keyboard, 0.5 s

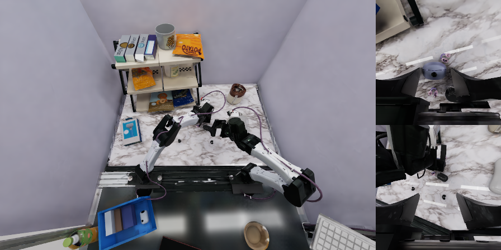R 188 797 428, -33 54 77, 93 30 19, 104. L 100 942 600, 13 72 68, 98 2 -21, 82. Camera 964, 0 87 49, 100 0 0

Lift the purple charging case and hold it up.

L> x1
